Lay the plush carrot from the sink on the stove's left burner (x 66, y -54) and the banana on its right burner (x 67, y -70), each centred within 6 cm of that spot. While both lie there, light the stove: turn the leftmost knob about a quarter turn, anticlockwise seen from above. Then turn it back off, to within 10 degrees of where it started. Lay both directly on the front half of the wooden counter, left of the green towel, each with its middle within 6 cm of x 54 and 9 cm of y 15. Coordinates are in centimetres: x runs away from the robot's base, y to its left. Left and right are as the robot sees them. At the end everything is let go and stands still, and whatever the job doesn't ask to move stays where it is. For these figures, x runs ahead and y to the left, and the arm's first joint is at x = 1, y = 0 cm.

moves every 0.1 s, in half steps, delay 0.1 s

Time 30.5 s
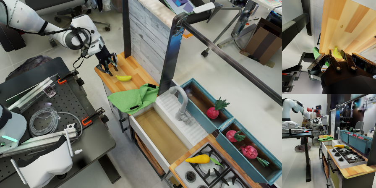C560 R460734418540585465563503577039e348610400

R521530501501502492500
R516524504501502492500
R515518501501502492500
R513514500501502492500e503518499
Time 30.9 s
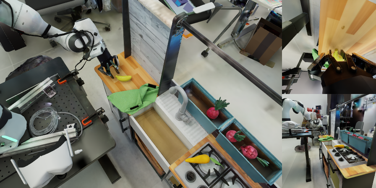C560 R461738418539585464564503577039e351613400

R511512498500502489500
R512510496499502491500
R512508496499500491500
R512508496501500492500
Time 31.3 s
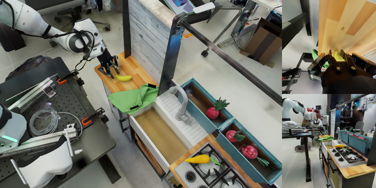C560 R461739419540584464564503577039e352613400

R511508498501500492500
R508506496500500494500
R505502498
hold
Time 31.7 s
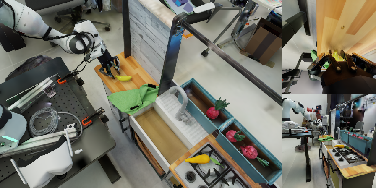C560 R462740418542583464564500577039e352615400

R499496502
R497494503
R497494501
R498494499
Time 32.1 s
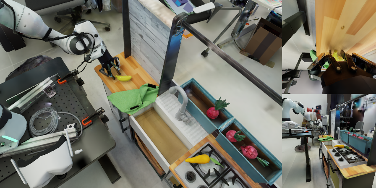C560 R462740418543583464564500577039e351615400

R499494497
R501494498
R501494496
R500496496
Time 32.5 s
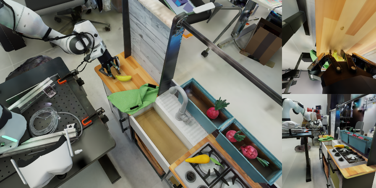C560 R462740419543583464564500577039e351615400

R498498495
R498498495
R497498497
hold
hold
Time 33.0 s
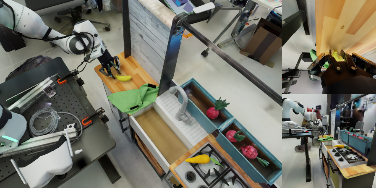C560 R463740418543583464564500577039e351615400

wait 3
R498500499499502502460
R498500499499502502460
R498500499499502502462
R497500501500500500471
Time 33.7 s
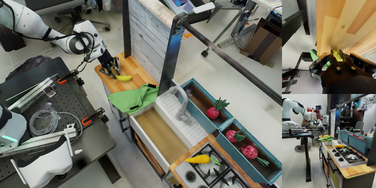C560 R462740418543583464564500577019e351615400

R499502504500500500481
R499502504500500500485
R499502502500500500485
R499502502500500500485
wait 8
R500488500
R500474500
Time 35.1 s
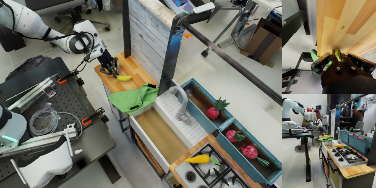C560 R462739418543583464564500577014e350615400

R503434499
R502396494e484414498
R521378455e494392498
R536376415503500503490
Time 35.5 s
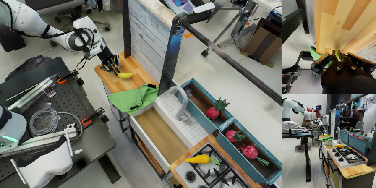C560 R464732419545581464564499577014e350612400

R559408370504500506490
R577440345507498505490
R587468334507496505490
R591484335509496503490
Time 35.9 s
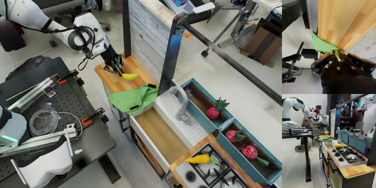C560 R476718400545581463565498576014e357599400

R589488341509494503490
R588486349511494504490
R586482355512494502490
R587478357512496502490
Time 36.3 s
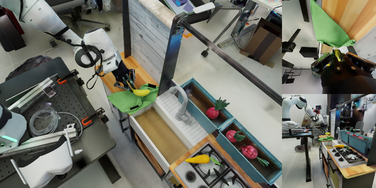C560 R490718378546582464564497576014e374594398

R587476357513496500490
R589474358513496500490
R589474358511494500490
R593472359509494499490
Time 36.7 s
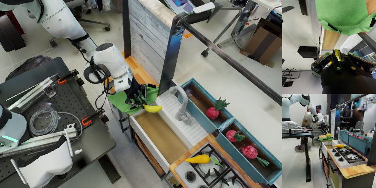C560 R504716355545583467565495576014e399587389

R598472362510492497490
R600474362510492497490
R604476364508492496490
R607478362506494496490
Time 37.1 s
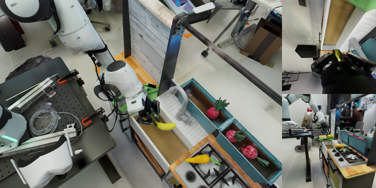C560 R520714329546584471564491576014e423580366

R613484367503494497490
R616490372503492497490
R622500379501492498490
R629510382500494500490
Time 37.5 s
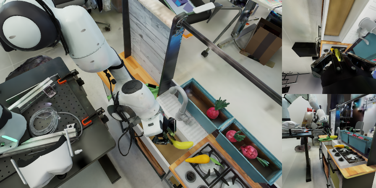C560 R535710310547584473564489576014e433580348

R633520389498494499490
R636530399496494500490
R631538412496494500490
R627542421496494500490
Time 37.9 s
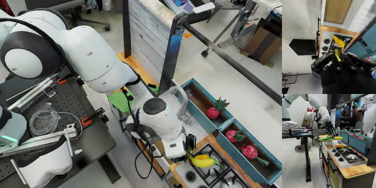C560 R552708292546585473564489576014e440586334

R618542431494492500490
R612540435494492498490
R598538443494492498490
R590538448494494498490
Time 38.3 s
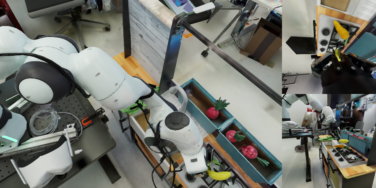C560 R567710281545585473564490576014e444599326

R573538459494494500490
R562540470494494498490
R547542481496496499490
R536544488
